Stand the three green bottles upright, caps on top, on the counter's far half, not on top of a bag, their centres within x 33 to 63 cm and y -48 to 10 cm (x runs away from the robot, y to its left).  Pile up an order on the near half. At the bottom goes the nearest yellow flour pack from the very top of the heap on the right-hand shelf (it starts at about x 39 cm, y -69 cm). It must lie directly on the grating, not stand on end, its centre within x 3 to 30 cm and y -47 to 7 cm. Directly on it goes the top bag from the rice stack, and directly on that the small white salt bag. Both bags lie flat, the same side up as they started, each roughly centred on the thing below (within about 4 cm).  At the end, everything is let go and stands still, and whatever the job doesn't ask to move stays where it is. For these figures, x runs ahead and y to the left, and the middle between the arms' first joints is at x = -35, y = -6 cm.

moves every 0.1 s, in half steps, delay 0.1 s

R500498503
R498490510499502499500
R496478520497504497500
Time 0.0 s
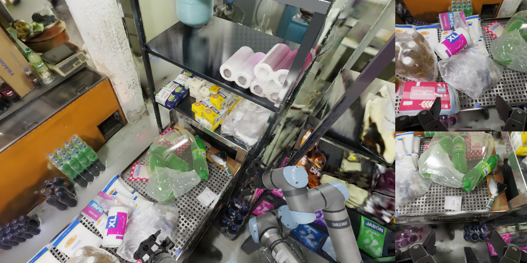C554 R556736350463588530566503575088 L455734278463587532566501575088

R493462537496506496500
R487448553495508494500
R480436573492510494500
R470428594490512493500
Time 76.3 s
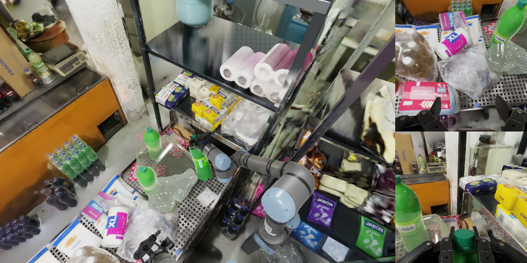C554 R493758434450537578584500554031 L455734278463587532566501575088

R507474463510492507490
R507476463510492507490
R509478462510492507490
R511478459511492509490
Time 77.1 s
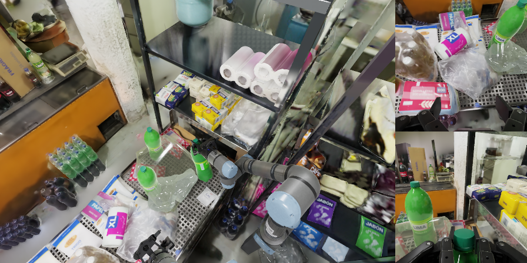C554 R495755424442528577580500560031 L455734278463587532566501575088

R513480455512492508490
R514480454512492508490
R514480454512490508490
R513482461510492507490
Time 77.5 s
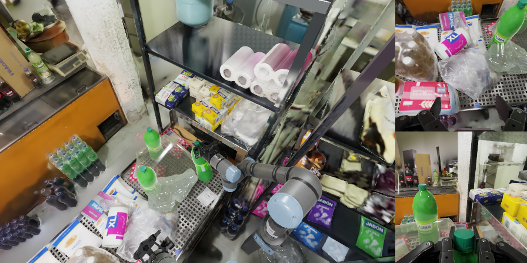C554 R497753419439523576578500563031 L455734278463587532566501575088

R510480461510492507490
R510478461510492507490
R508478465510494507490
R494478473508494506490
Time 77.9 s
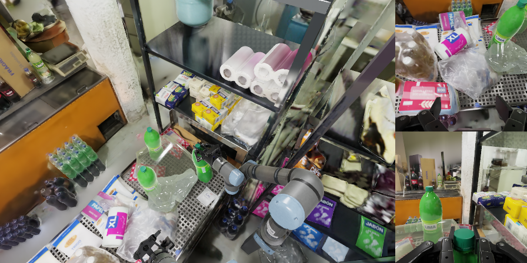C554 R498752414436519574576500565031 L455734278463587532566501575088

R481478482508496506490
R476480489507496505490
R468482497504498504490
R462484503
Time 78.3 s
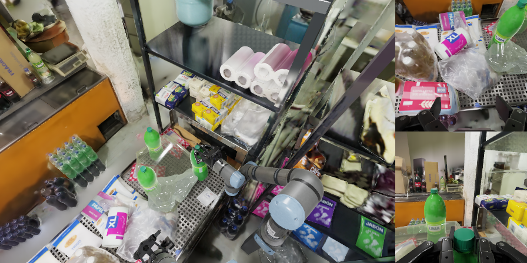C554 R497751411434516573574500567031 L455734278463587532566501575088

R457484507
R454484507
R454486510
R454486510
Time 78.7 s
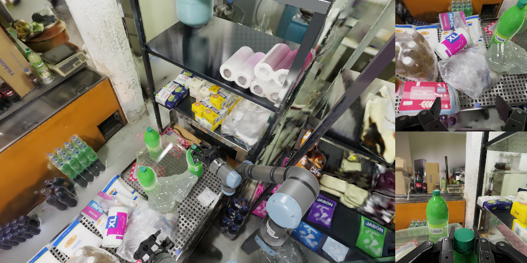C554 R492751412434515573574500567031 L455734278463587532566501575088

R453486511
R453486511
R452486509
R452486509
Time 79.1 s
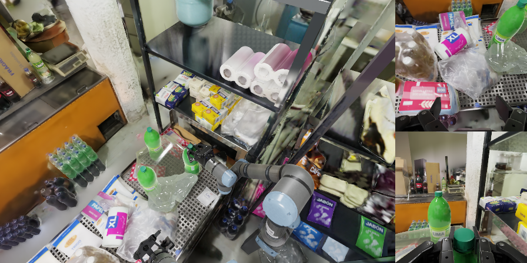C554 R486751413434515573574500567031 L455734278463587532566501575088

R452486509
R459486508
R459486508
R459486508
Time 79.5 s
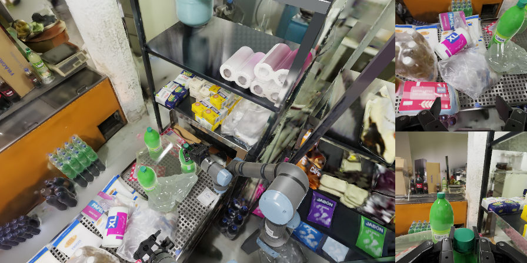C554 R480751414434515573574500567031 L455734278463587532566501575088

R457486510
R454486510
R453486511
R450486511
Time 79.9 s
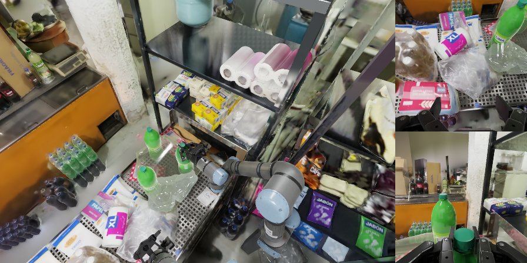C554 R476751415434515573574500567031 L455734278463587532566501575088

R454486510
R454486510
R454486510
R454486510
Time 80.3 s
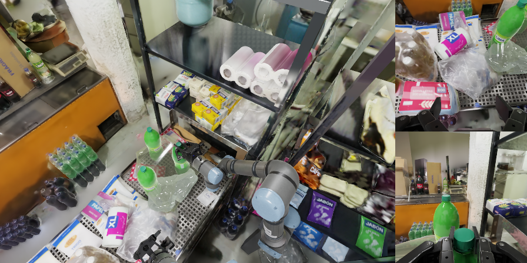C554 R470751416434515573574500567031 L455734278463587532566501575088

R456486508
R459486508
R461486508
R464486509
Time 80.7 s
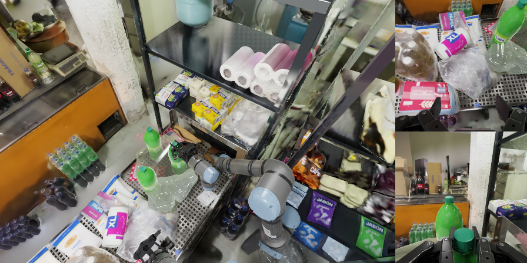C554 R464751417434515573574500567031 L455734278463587532566501575088

R473486506
R476486506
R477486505
R477486505
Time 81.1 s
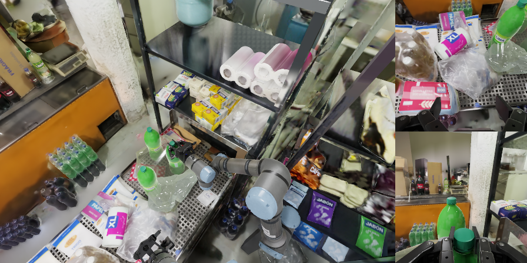C554 R461751418434515573574500567031 L455734278463587532566501575088

R479486503
R480486505
R481486504
R484484504
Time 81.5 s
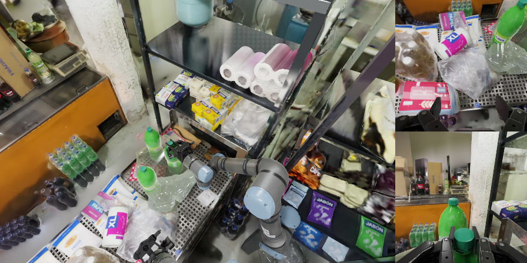C554 R458751419434515573574500567031 L455734278463587532566501575088

R484484504
R487484504
R487486504
R489486502
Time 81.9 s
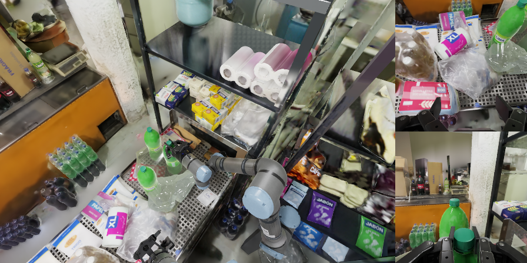C554 R456751419434515573574500567031 L455734278463587532566501575088

R490486501
R491486503
R493484501
R493484501
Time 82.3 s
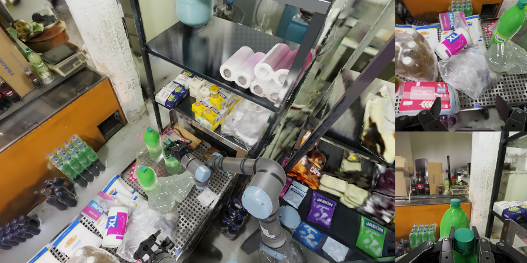C554 R455751419434515573574500567031 L455734278463587532566501575088

R493484501
R491484503
R491486503
R491486503
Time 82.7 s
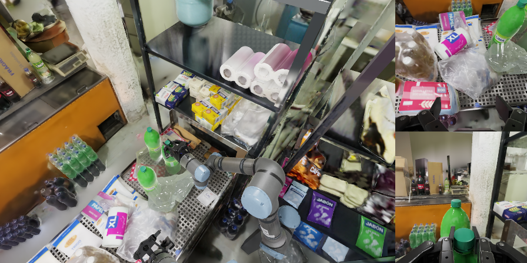C554 R454751420434515573574500567031 L455734278463587532566501575088

R491486503
R491486503
R493484501
R494484500
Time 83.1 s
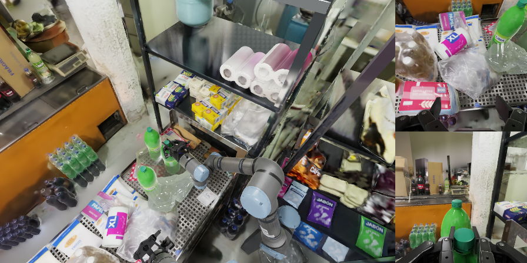C554 R453751420434515573574500567031 L455734278463587532566501575088

R497484500
R497484500
R500486500
R500486500
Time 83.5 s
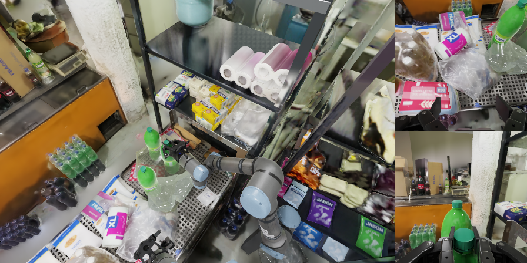C554 R453751420434515573574500567031 L455734278463587532566501575088

R500488500
R500490500
R500492500
R501496499
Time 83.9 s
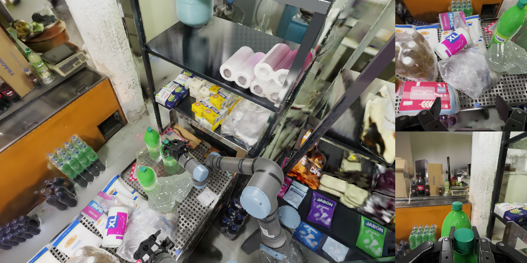C554 R452750420434514573574500567031 L455734278463587532566501575088

hold
hold
hold
hold
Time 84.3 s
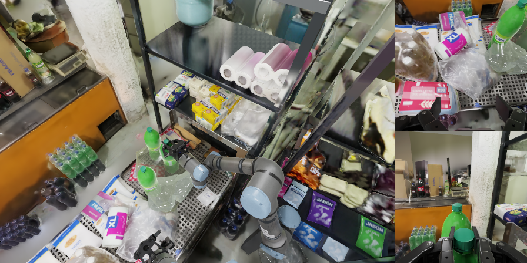C554 R452749420434514573574500567031 L455734278463587532566501575088

R500506500
R500508500
R500510500
R500510500
R499512501
R499512501
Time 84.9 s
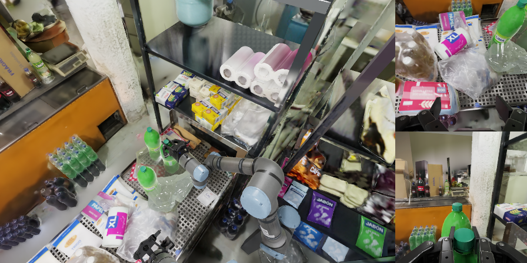C554 R453749420434514573574500567031 L455734278463587532566501575088

R499510501
R499510501
R499510501
R499510501
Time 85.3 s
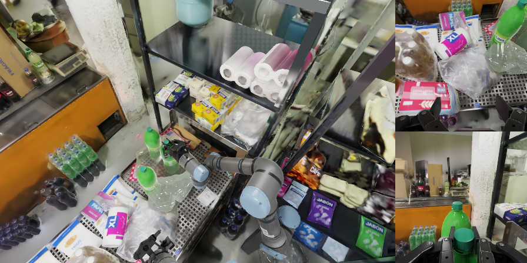C554 R453750420434514573574500567031 L455734278463587532566501575088

R499510501
R500510500
R500508500
R500508500
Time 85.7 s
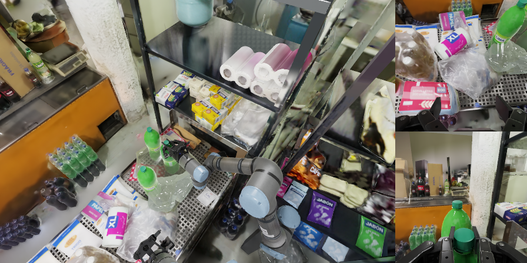C554 R453751420434514573574500567031 L455734278463587532566501575088

R499508501
R499510501
R499510501
R499510501
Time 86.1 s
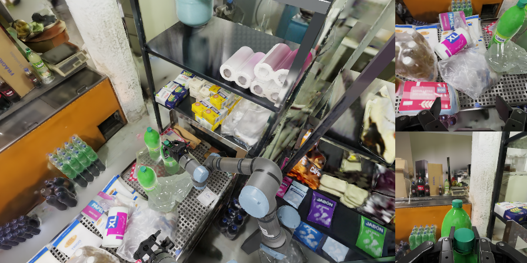C554 R453752420434514573574500567031 L455734278463587532566501575088

R499510501
R500500500
hold
hold
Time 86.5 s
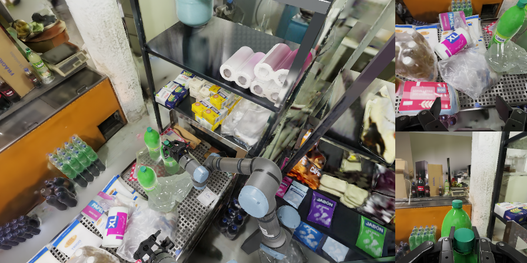C554 R453752420433513573574500567031 L455734278463587532566501575088

hold
hold
R500500500500500500526
R500500500500500500526
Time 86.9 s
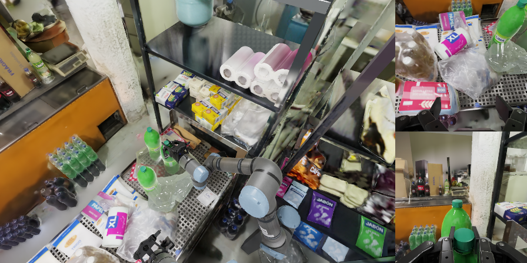C554 R453752420434514573574500567031 L455734278463587532566501575088

R503490497500500500526
R507480493500500500526
R518454484500500500524
R526436476499500499507
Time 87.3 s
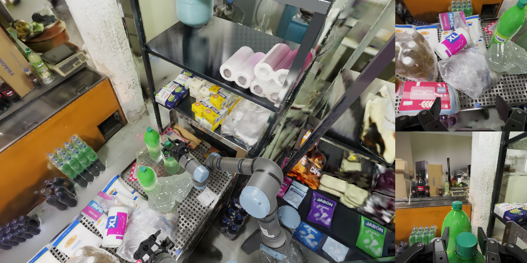C554 R453750419433513573574500567053 L455734278463587532566501575088

R553422475
R577416477
R574434486
R564454493
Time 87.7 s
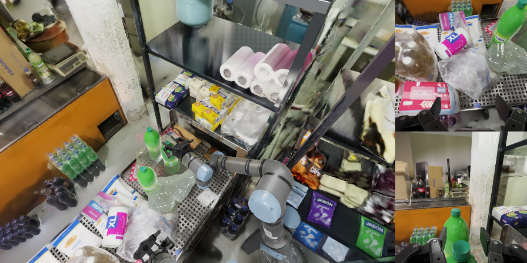C554 R457742417433514573574500567057 L455734278463587532566501575088

R548472496
R537484499
R528492501
R523494501
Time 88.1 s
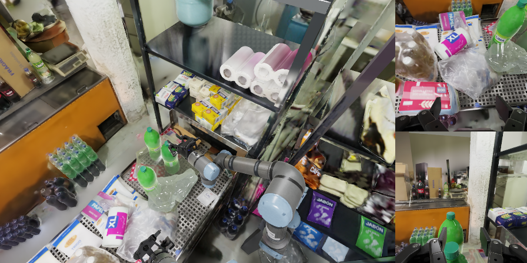C554 R465736416433514573574500567057 L455734278463587532566501575088

R520496501
R518498502
R515498502
R515500502
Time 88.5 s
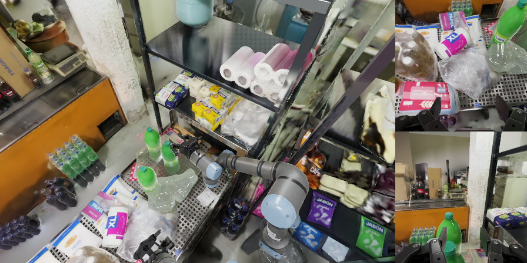C554 R468734416433514573574500567057 L455734278463587532566501575088

R513500502
R511502500
R510502502
R510502502
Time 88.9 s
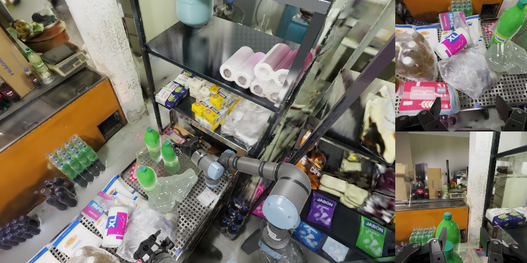C554 R469734416433514573574500567057 L455734278463587532566501575088

R508502503
R507502502
R507502502
R507502502
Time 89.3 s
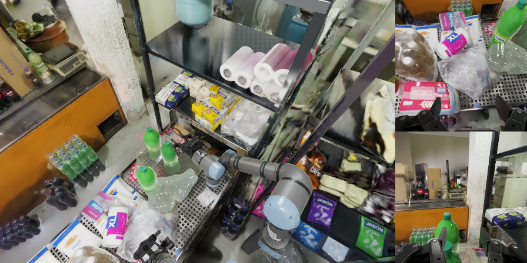C554 R470733416433514573574500567057 L455734278463587532566501575088

R507502502
R507502502
R507504502
R507504502
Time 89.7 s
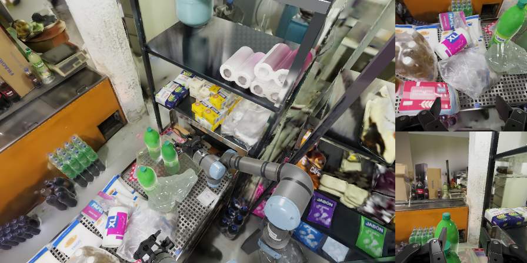C554 R471733416433514573574500567057 L455734278463587532566501575088

R507504502
R506504503
R504504502
R503504503
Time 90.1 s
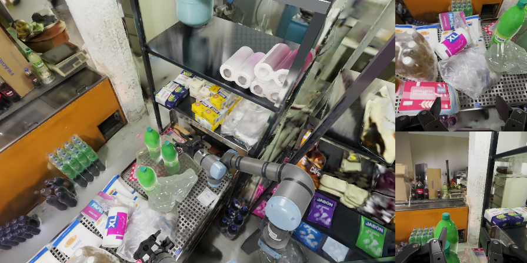C554 R472732416433514573574500567057 L455734278463587532566501575088

R501506501
R501506501
R500506503
R499504501
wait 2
R501504510497502500500
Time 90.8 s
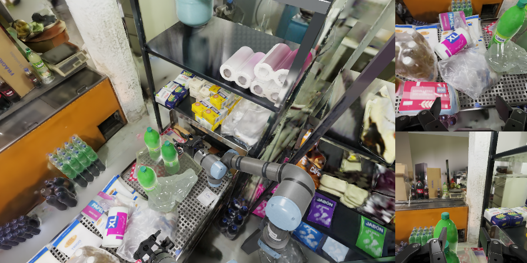C554 R473733416434514573574500567057 L455734278463587532566501575088

R504508534494510500500
R513514575486520499500
R524520623477534499500
R540528670469548499500
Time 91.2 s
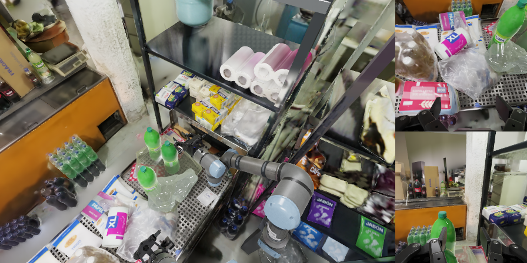C554 R473734420436517575576501564057 L455734278463587532566501575088

R560536709463562499500
R587540738460574499500
R575532690469562499500
R597532699469568499500
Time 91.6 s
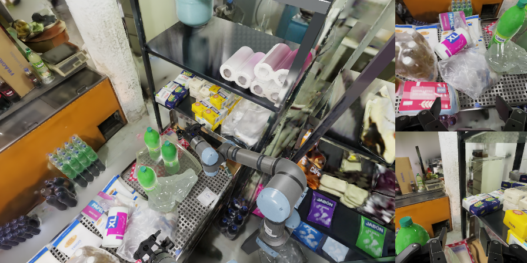C554 R479739443455529585589509544057 L455734278463587532566501575088

R621530704469576499500
R653528721469588496500
R629518675476572498500
R649512673479576495500
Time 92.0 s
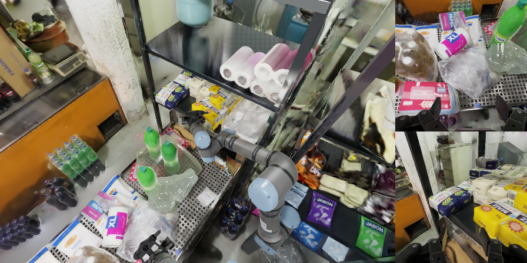C554 R492743468483541590598512513057 L455734278463587532566501575088

R666506665483580494500
R688498664485586492500
R704490658489588488500
R704480641493586487500
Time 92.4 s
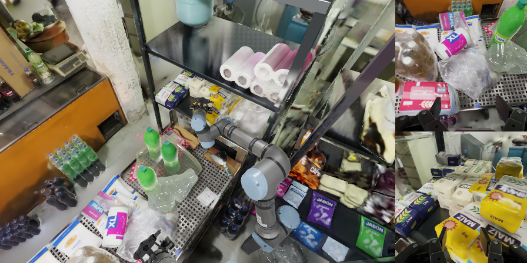C554 R512745489514549586597509479057 L455734278463587532566501575088

R692474619496578484500
R670470596498566486500
R642470573499554487500
R603474549502538490500
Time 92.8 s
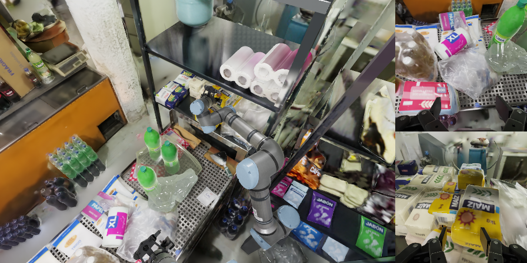C554 R533743503541550576587503451057 L455734278463587532566501575088

R567482531502524493500
R538488517502514496500
R519492509501508499500
R510494505
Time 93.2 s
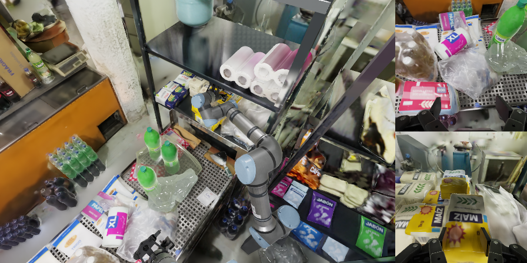C554 R545741509555548569579499438057 L455734278463587532566501575088

R504494502
R501496501
R500496500
hold
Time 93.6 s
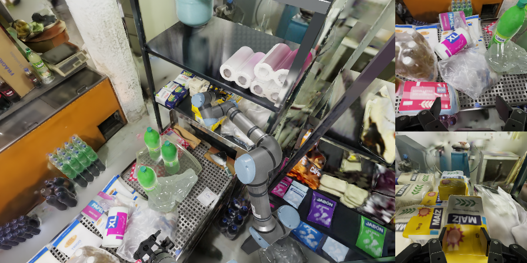C554 R545740509556547568578500437057 L455734278463587532566501575088

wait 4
R504500507
R511500515500502497500
R517500525500506497487
R524500532499508496487
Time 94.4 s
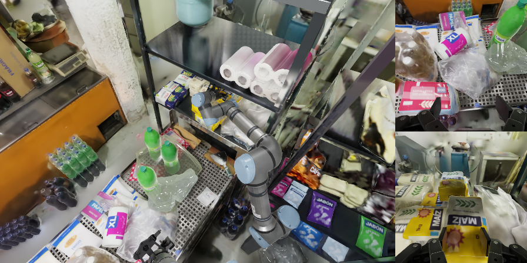C554 R546740510556547568578500437057 L455734278463587532566501575088

R527500535499510496487
R530500538497510494490
R524502532499508496495
R524502532499508496489
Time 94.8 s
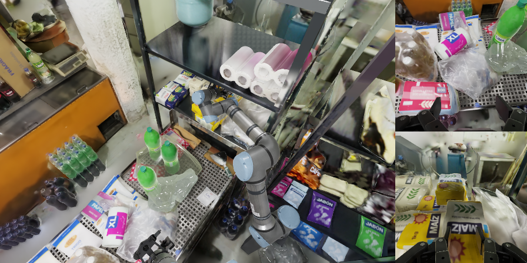C554 R549740514559546566575498434043 L455734278463587532566501575088

R526502534500510494489
R527500535500510494489
R528500539500510494490
R527500538499510496500
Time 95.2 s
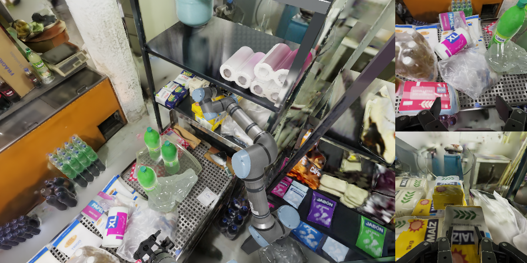C554 R552740518562545564573496431034 L455734278463587532566501575088

R527500538499510496490
R530502538499510496490
R530502538497510494490
R531502539499512493490
